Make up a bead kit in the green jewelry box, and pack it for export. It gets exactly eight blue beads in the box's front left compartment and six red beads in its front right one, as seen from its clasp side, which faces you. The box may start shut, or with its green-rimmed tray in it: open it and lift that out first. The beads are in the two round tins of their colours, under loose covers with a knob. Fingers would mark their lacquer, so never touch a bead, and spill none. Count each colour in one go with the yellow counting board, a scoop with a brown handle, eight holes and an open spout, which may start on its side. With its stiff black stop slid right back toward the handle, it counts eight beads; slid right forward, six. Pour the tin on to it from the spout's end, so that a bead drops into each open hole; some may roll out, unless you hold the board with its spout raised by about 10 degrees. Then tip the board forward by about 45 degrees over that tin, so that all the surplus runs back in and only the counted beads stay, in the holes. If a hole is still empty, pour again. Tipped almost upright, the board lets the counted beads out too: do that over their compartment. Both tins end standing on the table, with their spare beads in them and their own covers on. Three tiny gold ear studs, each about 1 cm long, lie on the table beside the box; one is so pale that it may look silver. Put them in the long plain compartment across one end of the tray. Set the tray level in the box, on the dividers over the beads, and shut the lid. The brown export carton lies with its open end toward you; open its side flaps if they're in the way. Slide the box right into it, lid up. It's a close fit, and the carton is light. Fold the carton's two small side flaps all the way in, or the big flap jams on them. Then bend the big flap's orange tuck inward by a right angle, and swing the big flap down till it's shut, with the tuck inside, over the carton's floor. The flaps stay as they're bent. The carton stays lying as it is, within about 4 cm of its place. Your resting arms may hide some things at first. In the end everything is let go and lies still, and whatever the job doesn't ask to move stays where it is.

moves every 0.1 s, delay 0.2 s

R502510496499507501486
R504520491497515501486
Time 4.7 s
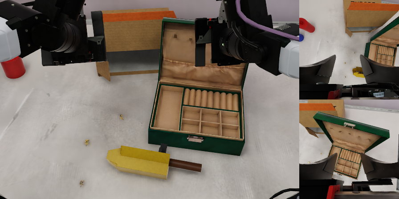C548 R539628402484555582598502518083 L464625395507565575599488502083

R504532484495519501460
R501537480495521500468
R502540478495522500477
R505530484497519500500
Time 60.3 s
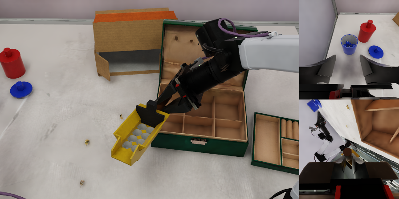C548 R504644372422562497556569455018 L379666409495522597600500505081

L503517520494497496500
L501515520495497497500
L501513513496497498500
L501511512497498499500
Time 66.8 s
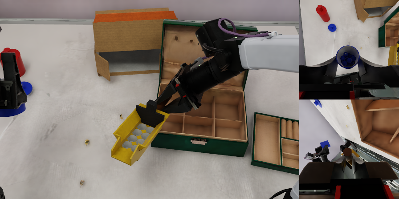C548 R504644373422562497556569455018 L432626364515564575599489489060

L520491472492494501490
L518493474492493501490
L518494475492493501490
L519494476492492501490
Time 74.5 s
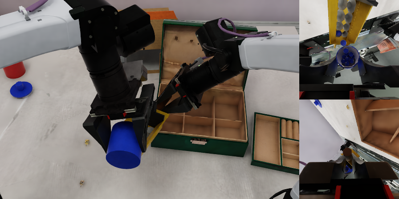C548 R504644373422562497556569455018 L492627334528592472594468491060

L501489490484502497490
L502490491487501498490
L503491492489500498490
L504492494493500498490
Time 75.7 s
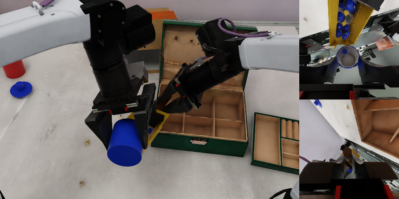C548 R504644373422562497556569455018 L492627335528590465595468493060

L507500505508495498490
L506500505516495498490
L503499504523496497490
L499497499526497497490
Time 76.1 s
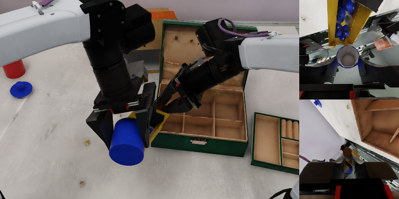C548 R504644373422562497556569455018 L493627336530590467594467496060

L498496498527496497490
L498497501527495497490
L499500504527495498490
R501500501 L500500505527495497490
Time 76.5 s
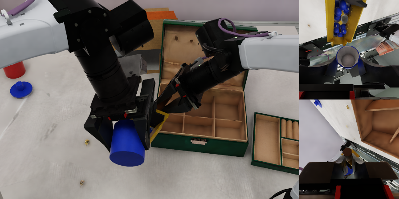C548 R504644373422562497556569455018 L493625333534594490593465488060

R501499502500502500490 L501499506528495497490
R501499502 L502498505528495495490
R502498503500503501490 L503498505528495493490
R503497503500504501490 L502503504527496491490
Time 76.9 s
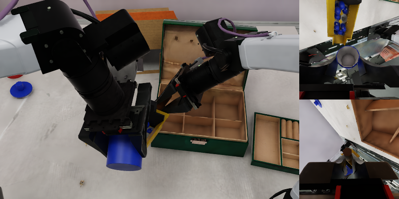C548 R504644373422562497556569455018 L492625331535593507592467481060

R504497504501505501490 L501507504527498490490
R505497504501506501490 L500511503526498489490
R507497504501506501490 L500511503526499488490
R509497503501507501490 L500511502526499487490
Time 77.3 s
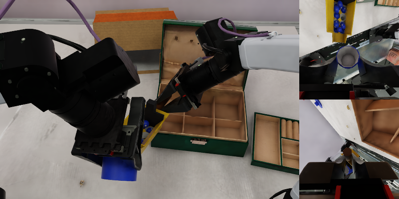C548 R504644373421562498556569454018 L490627327540588525590467472060

R510497502501507500490 L500510502526499487490
R510497501502508500490 L501510503526501488490
R509497501502508499490 L501510504527502489490
R508498500502508499490 L504509511527503492490
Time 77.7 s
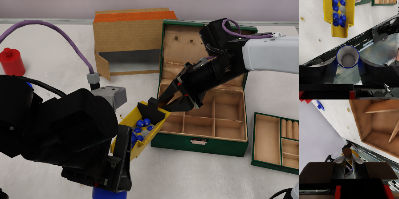C548 R505644374421562501554569452018 L486634322547580538585469459060

R507497500502507499490 L506508517528503494490
R507498499502507499490 L509505525527501496490
R507498497502507499490 L510505530527500497490
R506497496502507499490 L510504530527500497490
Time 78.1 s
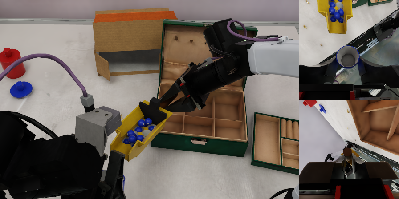C548 R507643373422563505553569451018 L484641321553570548581475446060

R506497495502507499490 L509504529526500497490
R504497497502506500490 L508499523521499497490
R504498497502505500490 L507497521519499497490
R503499497501505500490 L506496519517498497490
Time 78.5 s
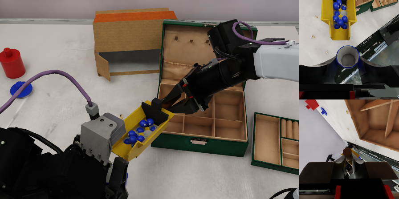C548 R508642372423564509551569449018 L485646326553562558579487440060

R503500496501505500490 L504501518517498498490
R503500497501504500490 L502500516515498498490
R502499496502502501490 L502499512511498498490
R501499496 L500498509508497498490
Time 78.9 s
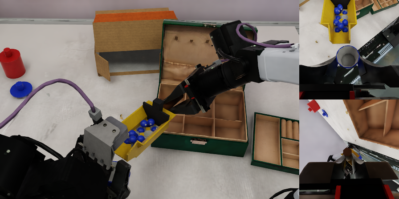C548 R509642371424564511550569447018 L486647329554556563578494438060

R501499494502499501490 L499499507506497499490
R500498493 L497503506505498500490
R500498493501498502490 L497503507505497500490
R500498494 L497503506505497500490
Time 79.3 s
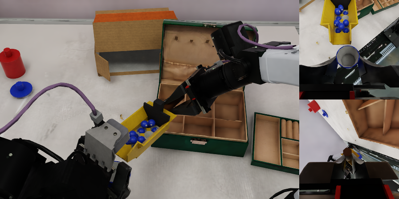C548 R509642371424564512550569447018 L486648330554555563578496437060

R500498494 L498501506505498499490
R500498494 L499500506505498499490
R500498494 L498500507505497499490
R500498494 L499498505505498498490
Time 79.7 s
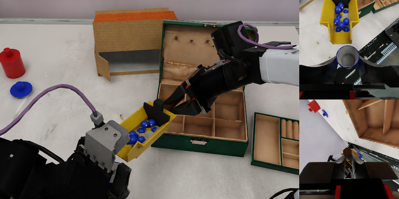C548 R509642371424564512550569447018 L485649330554555564578497437060

R500498494 L500498506505498498490
R499498497 L500497505504498498490
L501495504503498498490
L501495502
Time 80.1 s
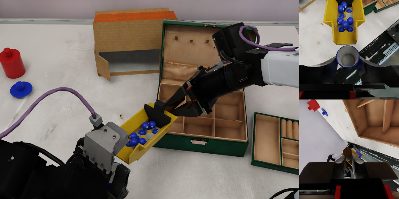C548 R510641369423563511549569448018 L485650331553554566579498438060

L501497501
hold
hold
hold
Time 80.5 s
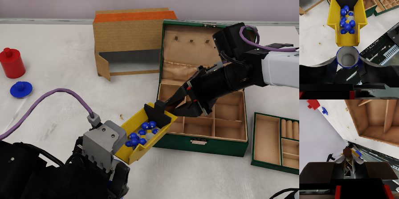C548 R509641369423562511549570449018 L485649332552552568580498439060

hold
R499500503503502500490
R497499506506503501490
R497500506508503501490
R498499506509504500490
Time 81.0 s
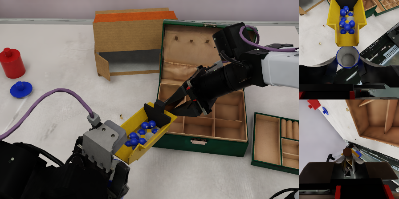C548 R509641369422562512549571449018 L485649332553552568580498439060

R502500503508503496490
R506502499506503492490
R507500500506503491490
R508499500505503489490
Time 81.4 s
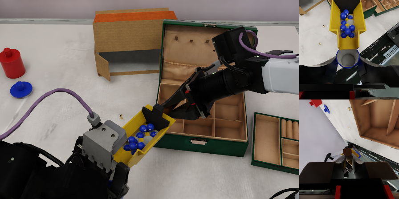C548 R508641368421560515549575455018 L485649332553552568580498439060

R508497502506503489490
R507495503507503489490
R506492505508503489490 L501498500
R506491505509503489490 L501498500
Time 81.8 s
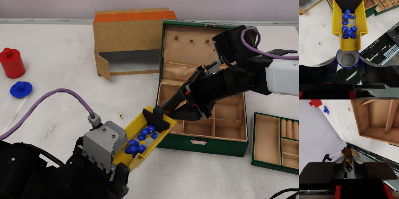C548 R509640367425563517552574458018 L485650332552552567579499439060

R506490506509503489490 L501497500
R506490506509503489490 L501497500
R506490506509503490490 L501498500
R506490506509503490490
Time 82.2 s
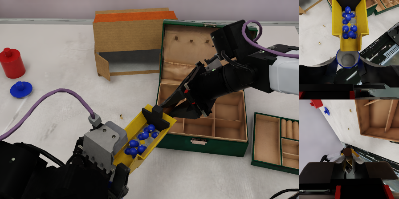C548 R509637367427565521555574462018 L485649332552553567579499439060

R506491506509503490490
R506490506509503490490
R506490506509503490490
R506490506509504490490
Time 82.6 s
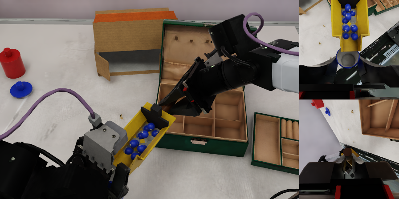C548 R509634366430567525559574466018 L485649331552553567579499439060

R506490506509504490490
R507490506509504490490
R507490507509504490490
R507490507509504490490
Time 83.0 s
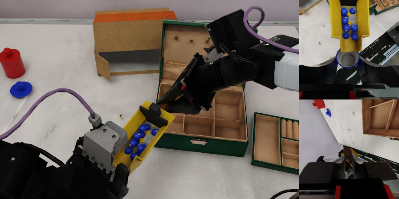C548 R508631365433568529562573471018 L485649331552553567579499439060

R507489507510504490490
R507489507510504490490
R507489506510504490490
R507490507510504490490
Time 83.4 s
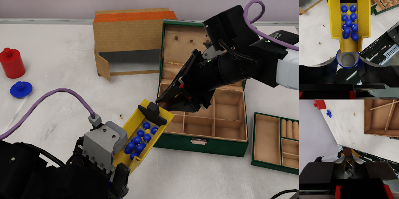C548 R508629365436569532565572474018 L485649331552553567579499439060

R507490507510504490490
R507490507510504489490
R507490506510505489490
R508490506510505489490
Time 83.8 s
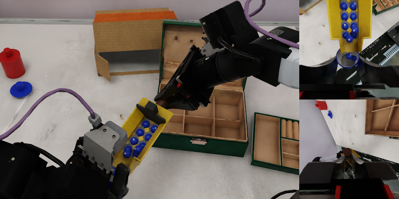C548 R507627364438570535567571478018 L485649331552553567579499439060

R508490506510505489490
R508490506510505489490
R508490506510505489490
R508490506510505489490
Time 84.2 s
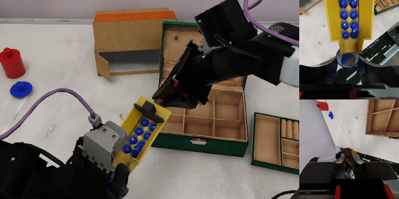C548 R506624363441570540571569483018 L485649331552553567579499439060

R509490506510505489490
R509490506510505489490
R508490506511505489490
R508491506511506489490
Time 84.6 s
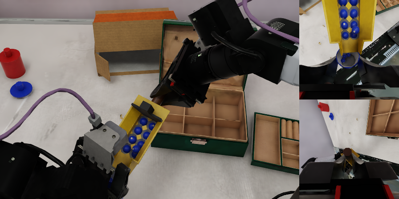C548 R505621362444570543573567487018 L485649331552553567579499439060

R508491506511506489490
R509491507510506489490
R509491507511506488490
R509491507511507488490
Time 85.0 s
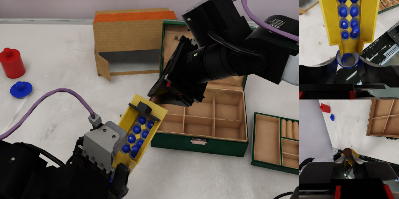C548 R504618361447570548576564492018 L485649331552553567579499439060

R508491506512507488490
R507491506512507487490
R507491506512507487490
R506491506512507487490
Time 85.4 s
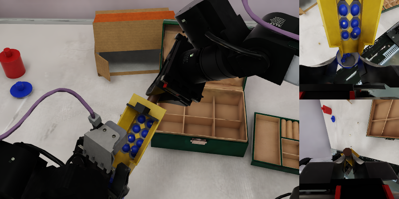C548 R503615358450568554580561497018 L485649331553552567579498439060

R506491506511507488490
R506491506511507489490
R505492507510506491490
R504491508509506494490
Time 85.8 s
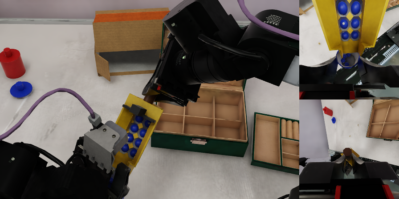C548 R501612356454567559583556502018 L485649331553552567579498439060

R502493508506505496490
R500493508504503499490
R501494509504504499490
R501494509504504499490
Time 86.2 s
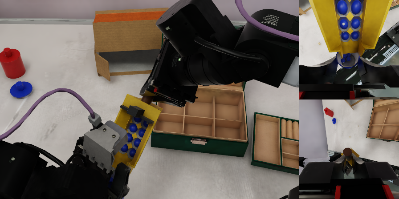C548 R500611355455565561584554504018 L485649331553552567579498439060

R502494509504504499490
R501494509504504499490
R501494509504504499490
R501494509504504499490
R498493508501501503490
R494492506498498506490
R497493508494498510490
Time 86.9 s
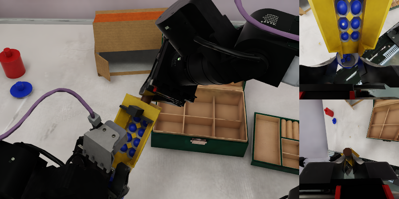C548 R500611356455565561584555504018 L485649332552552568580499439060

R499493510490497513490
R503495514490499513490 L499502499
R505497513491500512490 L498503498
R504499509493499510490 L498504498
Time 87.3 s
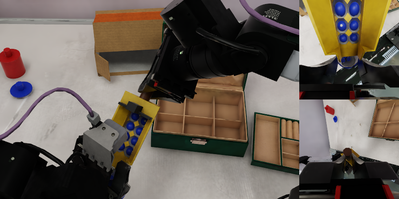C548 R500611357450567555581559501018 L485648332553551568580498440060

R504500505495500507490 L498504498
R505500504498501504490 L498504499
R506500505499502502490 L498504499
R508501506500503501490 L498504498
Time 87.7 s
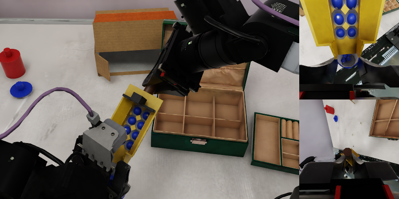C548 R502611361447568550577564495018 L486648332553550568580497440060

R510502507500504500490 L498504498
R509503506500503500490 L498504498
R508502504 L499503499
R507502503 L499502500
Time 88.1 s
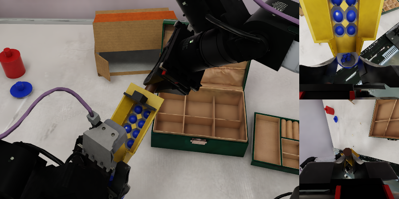C548 R502611361447568551577564494018 L485648332553551568580498439060

R507502502
R507502502
R507502502
R506502502
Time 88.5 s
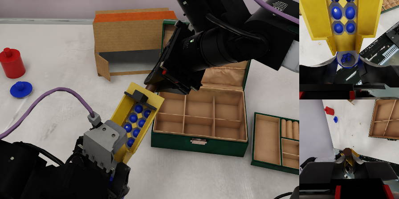C548 R502611362448568551577564494018 L485649331553552567579498439060

R504501501
hold
hold
hold
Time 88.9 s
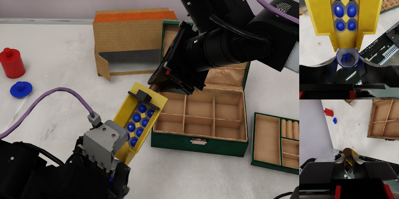C548 R504612362449569552577563492018 L485649331553552567579498439060

hold
R502501498499497498490 L492502501502497501490
R505502495497495497490 L485503501503494501490
R506497500498494497490 L480503496503494501490
R507492504499493498490 L478501493503495501490
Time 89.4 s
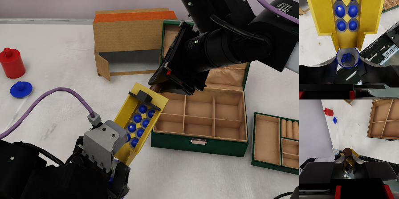C548 R504612362448569551577563493018 L485649331553552567579498439060

R502486519504491501490 L474500494499496503490
R497480532510489504490 L471498497494497506490
R493482531510490504490 L475496501494496506490
R493489534511488503490 L474488509493497506490
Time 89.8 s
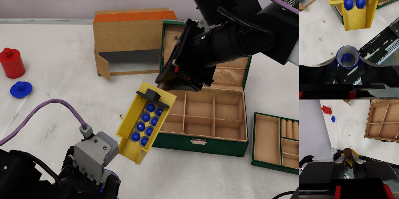C548 R508612366447570548579562497018 L478651327551555566579502439060

R495493536511487502490 L471483518494498508490
R497495537511488501490 L470481521495498508490
R500498541511488500490 L473479521495500506490
R500499541511487500490 L477483517495501505490
